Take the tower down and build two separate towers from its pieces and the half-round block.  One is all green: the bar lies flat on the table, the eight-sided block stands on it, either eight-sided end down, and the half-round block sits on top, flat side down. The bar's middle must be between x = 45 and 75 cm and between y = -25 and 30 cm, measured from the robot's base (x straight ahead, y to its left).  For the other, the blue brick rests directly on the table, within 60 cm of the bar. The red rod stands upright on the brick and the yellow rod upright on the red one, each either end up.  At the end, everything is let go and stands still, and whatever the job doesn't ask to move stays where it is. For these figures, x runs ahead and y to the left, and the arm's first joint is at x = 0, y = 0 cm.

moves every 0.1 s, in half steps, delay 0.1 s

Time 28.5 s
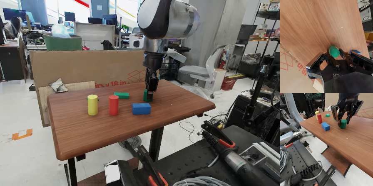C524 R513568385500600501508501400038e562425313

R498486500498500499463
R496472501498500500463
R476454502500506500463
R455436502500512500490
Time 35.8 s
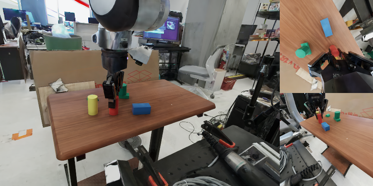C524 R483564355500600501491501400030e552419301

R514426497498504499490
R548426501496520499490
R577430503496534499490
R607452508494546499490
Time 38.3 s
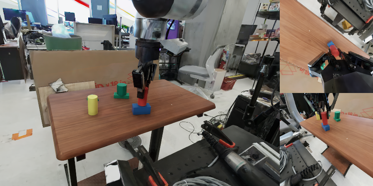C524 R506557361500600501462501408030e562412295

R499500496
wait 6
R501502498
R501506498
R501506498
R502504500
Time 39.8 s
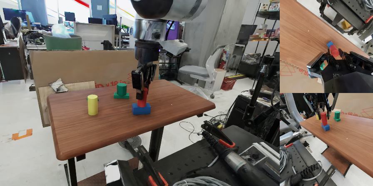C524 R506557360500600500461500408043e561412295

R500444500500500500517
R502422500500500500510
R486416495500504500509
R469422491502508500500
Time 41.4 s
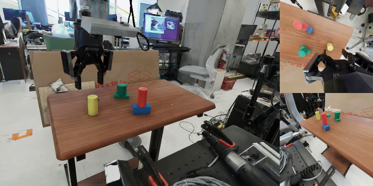C524 R466550351498600498436497423065e549418296

R508498515505500495500
R508498515505500495500
R507500513
R504502509
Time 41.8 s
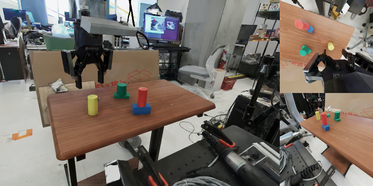C524 R467549353500600499436499423065e548418296

R503502503
hold
hold
hold
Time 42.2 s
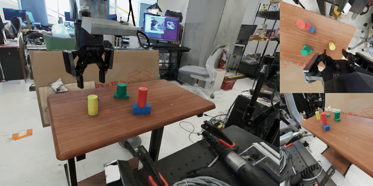C524 R467549353501600500436500423065e548419297

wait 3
R500518500
R502538500
R500562502
R499578502
R495574503
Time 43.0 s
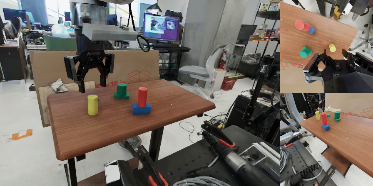C524 R469555353503600499436501423065e546421298

R491562504
R489542505503500505485
R487526507503500505485
R489512507503500505488
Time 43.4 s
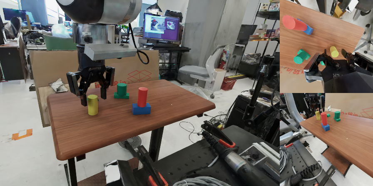C524 R469564352503600499436501423052e544424301

R489504505503500505500
R491500504503500505500
R491500504503500505500
R493500504
R493500504
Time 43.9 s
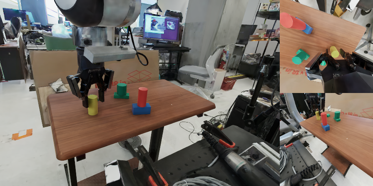C524 R468564353502600499436501423050e543425302

R496502501
hold
hold
R503502497
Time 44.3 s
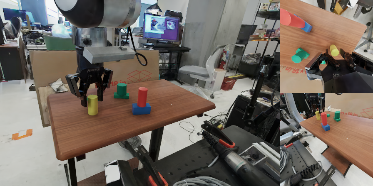C524 R467564353500600500436500423050e543425302

R505500497
R503498497
R503498497
R502496500
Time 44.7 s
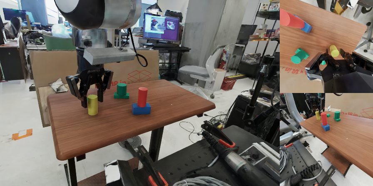C524 R467565353500600500436500423050e543425302

R502496500
R502496500
R502496500500500500460
R502494500500500500460
R502494500500500500460
R502494500500500500464
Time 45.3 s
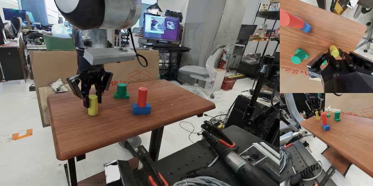C524 R467565353500600500436500423030e543425302

R502478500500500500470
R504462499500500500470
R515428501500486500471
R529400499498474499490
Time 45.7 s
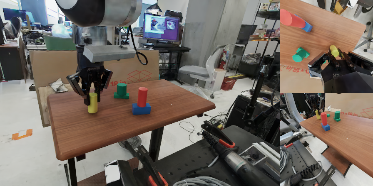C524 R467562354499600501436501423030e544424301

R566378501495450497490
R597368504495434497490
R633382506493426497490
R656402507493422497490
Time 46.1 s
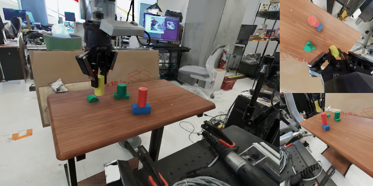C524 R474546357500600503455502411030e553416295

R659436502494426499490
R654462499494432499490
R621492492494452499490
R590510491494470501490
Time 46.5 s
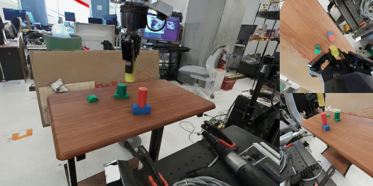C524 R500537361502600502491502400030e565408286

R547522491495482503490
R515528494497490505490
R497526497497492507490
R490522500497494507490
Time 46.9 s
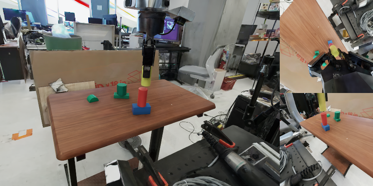C524 R508540359503600501496501400030e568406283

R488516503497494505490
R487510505497496505490
R485508508497496505490
R485506508497496505490
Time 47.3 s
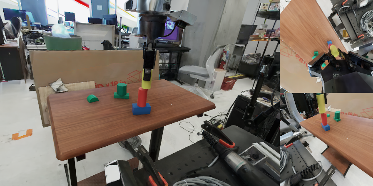C524 R508541359502600501496501400030e567407284

R485506508497496505490
R487506507497496505490
R487504507
R492502508
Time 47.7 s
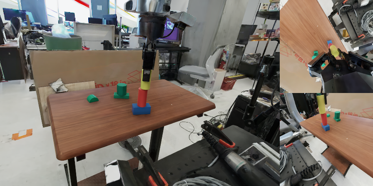C524 R507542359501600501498501400030e567407284

R493500506
R495498503
R496498501
hold
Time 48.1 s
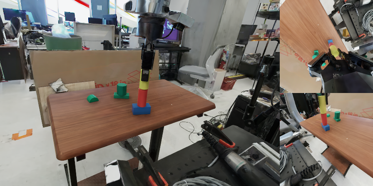C524 R506542360500600500499500400030e567407285

hold
R503500497
R503500497
R503500497
R503500497
R503500497
R503500497
R503500495
R503502497
R503504497
R501504498
R501504498
R501504498500500500525
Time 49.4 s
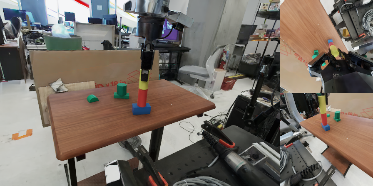C524 R506542360500600500499500400030e567407286

R502502500500500500525
R502486500500500500525
R502470500500500500517
R496442501500500500516
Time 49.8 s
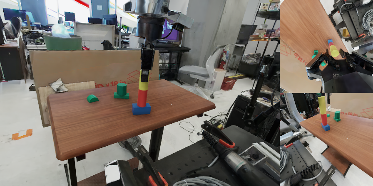C524 R506542360500600500499500400051e567407285

R490414502500496500509
R462408513502486500507
R439416520502478500500
R403452531502466500500
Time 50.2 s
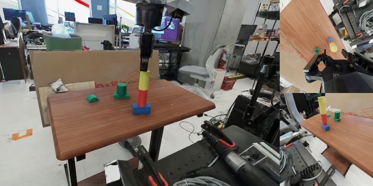C524 R504533361500600500501500400064e567406283

R376490541500458500500
R362534551500450498500
R356570559498446499500
R363602563497446497500
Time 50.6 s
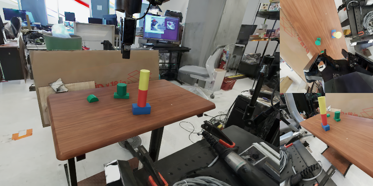C524 R485529365499600501524501403063e562411290

R369620564499446496500
R383634560500446498500
R392642556501444498500
R413638549502454500500
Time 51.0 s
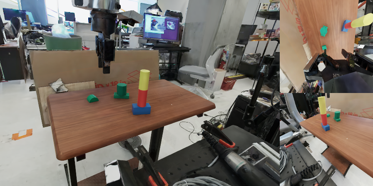C524 R471544369500600499546498411063e553421304

R430632543504466501500
R451610536505478503500
R466588531507486503500
R478562528508492500500
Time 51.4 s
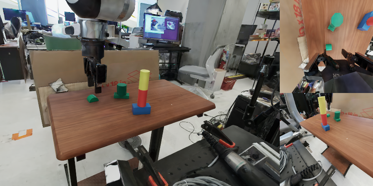C524 R463565372500600496559497420063e545435315

R483542524508494500500
R485528522508494500485
R486522520508494500485
R488516519510496500489
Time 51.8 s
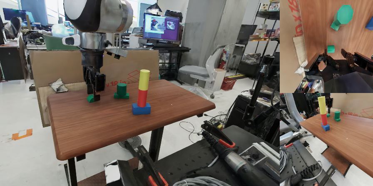C524 R462569373500600496560497420055e543439317

R490512519510496500500
R492510518510496500500
R492508518508496500500
R492508516508496500500
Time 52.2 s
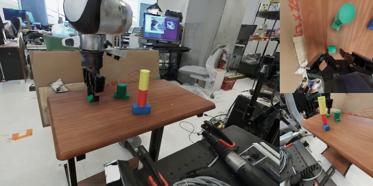C524 R462570373500600496560497420049e543440317

R492508516508496500500
R493508514508496498500
R494506508
R495504505
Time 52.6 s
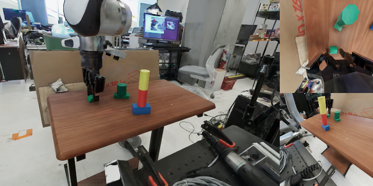C524 R461571375501600500562499422049e542441317

hold
hold
hold
hold
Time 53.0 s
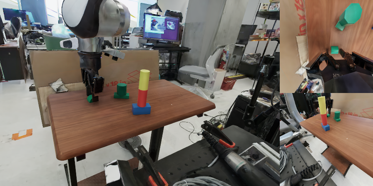C524 R460571376501600500562500422049e541441317

hold
R501498498
R501498498
R501498498
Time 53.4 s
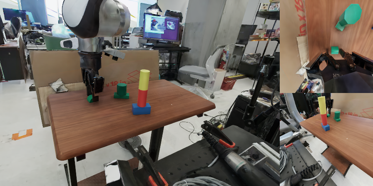C524 R460571376501600501562500421049e541441317

R501498498
R501498498
R501498498498500500460
R501498498498500500460
R501498496498500500460
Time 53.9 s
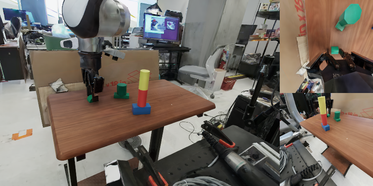C524 R460571376501600501562500421036e541441317

R501498496498500500465
R503482495498500500471
R503464495498500500471
R515428503498500500471
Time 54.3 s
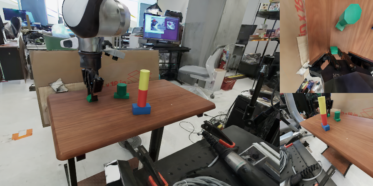C524 R460570376500600500561500421029e542440317

R530396507
R571378520
R605374529
R632408531
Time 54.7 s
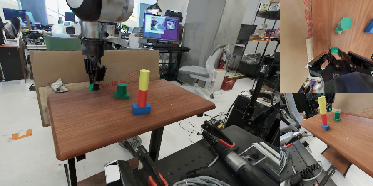C524 R465556381500600502560502420029e547435315

R647442529
R623488514496496499490
R593520501494496499490
R550534486496496501490
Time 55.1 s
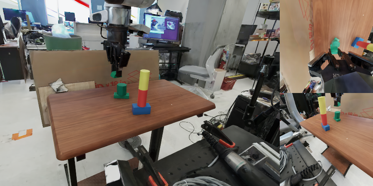C524 R484551389502600501560500420029e555428314

R519536483497496505490
R503528485499496504490
R498524490499496504490
R499516494501496504490
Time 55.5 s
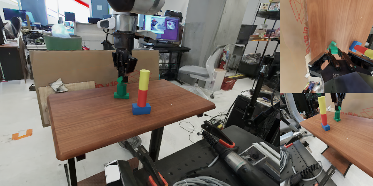C524 R487555387502600500560499420029e557428314

R497510497
R500506498
R500504498
R500504500
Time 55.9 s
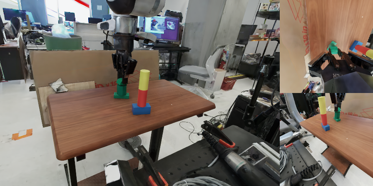C524 R486556387501600500560499420029e557428315

R500504498
R501504498
R501502496
R499500496
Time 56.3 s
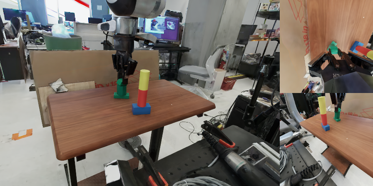C524 R487557387501600501561500421029e557428315

R499496496
R500494498
R502494500
R502494500
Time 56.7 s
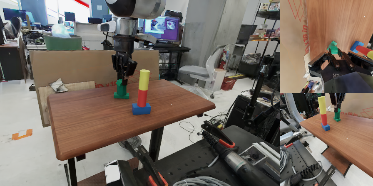C524 R486557387500600500561500421029e556428315

R502496500
R502496500
hold
hold
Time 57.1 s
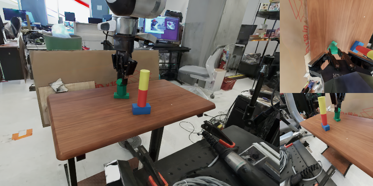C524 R486556387500600501561501421029e556428314

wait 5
R502504500
R502506500
R502506500
R500506500
R499504502500500500524
R499504502500500500524
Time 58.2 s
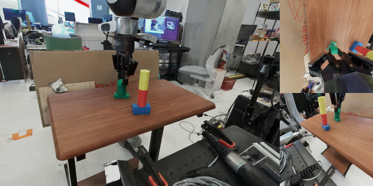C524 R487557387500600500561500421029e556428314

R499490502500500500540
R499478502500500500540
R500452498500500500537
R504430493498500500528
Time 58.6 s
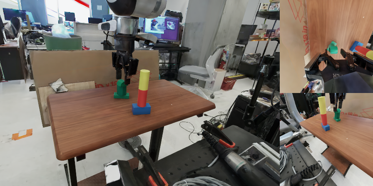C524 R487555387500600501561501421065e557426313

R517418476498498499519
R527416459498498499510
R531430456
R531446458
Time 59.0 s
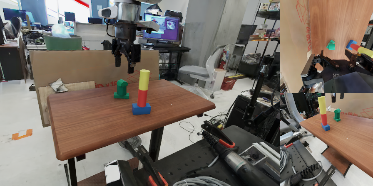C524 R488544385500600501561501421084e559421308

R524468470
R516486480
R507496486
R504502491
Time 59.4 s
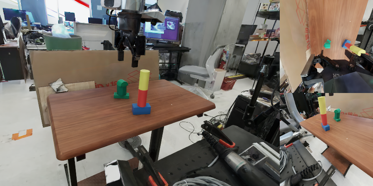C524 R491540382500600501561501421084e561417303

R501502496
hold
hold
R497498503
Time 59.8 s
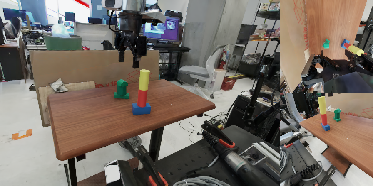C524 R492540381500600500562500421084e562417303

R497498503
R497498503
R497498503
R497498503
